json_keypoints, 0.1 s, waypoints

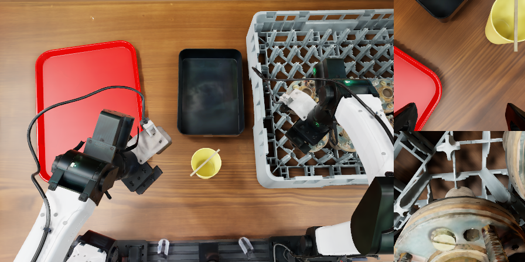R 286 -259 102, 0 0 -100, 67 -74 0, 93. L 206 138 175, 26 -31 -91, -76 -65 1, 76. Camera 42 30 909, 30 -1 -95, -3 -100 0
{"right": {"points": [285.2, -258.4, 222.1, 247.7, -216.9, 101.8, 323.3, -300.9, 102.4]}, "left": {"points": [175.0, 175.5, 284.8, 169.6, 107.1, 175.4, 242.3, 169.3, 174.8]}}

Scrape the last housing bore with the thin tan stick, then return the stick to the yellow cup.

{"right": {"points": [284.5, -257.9, 219.1, 258.3, -231.3, 99.5, 306.7, -285.2, 98.8]}, "left": {"points": [174.7, 174.8, 284.8, 169.8, 107.0, 175.0, 242.2, 169.0, 174.9]}}
